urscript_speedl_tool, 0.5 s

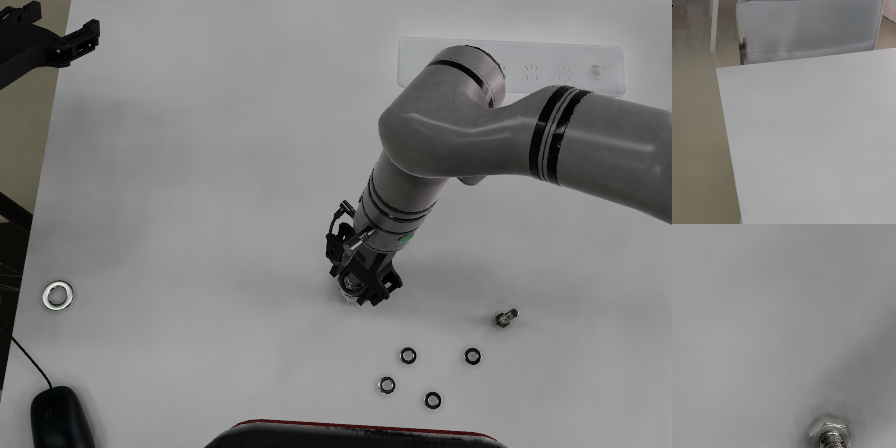R 19 735 153, -17 97 -16, 68 0 -73, 36. L -293 638 411, 26 58 77, 95 0 -32, 62. Camera 801, 0 96 28, 100 0 0

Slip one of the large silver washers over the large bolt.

speedl(in_tool([0.007, -0.001, 0.029, 0.00, 0.00, 0.00]), a=5) # right
rq_move(126) # right
speedl(in_tool([0.000, 0.000, 0.000, 0.00, 0.00, 0.00]), a=5) # left
rq_move(0) # left
